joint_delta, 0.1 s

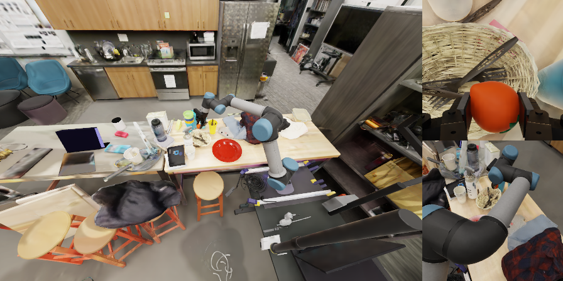R joints -144 -58 66 -106 -71 -85, 613 -474 154, 34 9 -94, 52 -84 11, 37. Camera 662 436 980, -11 -65 -75, -99 16 0

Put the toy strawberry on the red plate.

R499495509496501498463
